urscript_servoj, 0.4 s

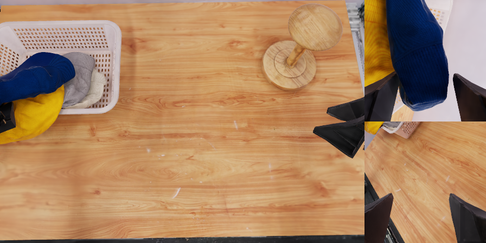R joints -26 81 69 -49 -72 -29, 315 -284 262, 55 79 -27, 62 -60 -50, 78. L joints 15 78 57 -17 -9 -93, 401 402 211, 72 34 -60, 57 21 80, 74. Camera 149 1 823, 28 0 -96, -2 -100 0
servoj([-0.4541, 1.4108, 1.2085, -0.8631, -1.2610, -0.5043]) # right
rq_move(23) # right
servoj([0.2532, 1.3553, 0.9945, -0.2923, -0.1530, -1.6177]) # left
rq_move(37) # left

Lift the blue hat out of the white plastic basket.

servoj([-0.4540, 1.4133, 1.2117, -0.8635, -1.2608, -0.5046]) # right
rq_move(43) # right
servoj([0.2502, 1.3536, 0.9900, -0.2876, -0.1589, -1.6120]) # left
rq_move(219) # left
